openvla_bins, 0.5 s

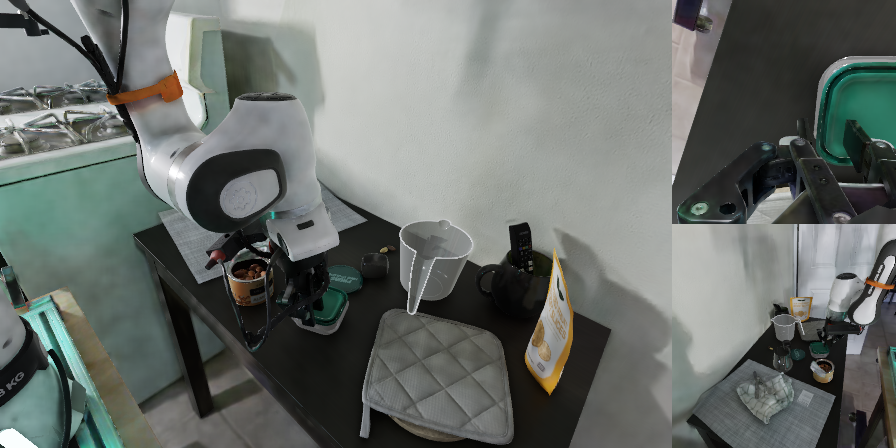R -39 144 591, 12 84 53, 35 -53 77, 32. Camera 502, 4 -84 -54

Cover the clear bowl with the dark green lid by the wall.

123 81 88 129 128 129 236
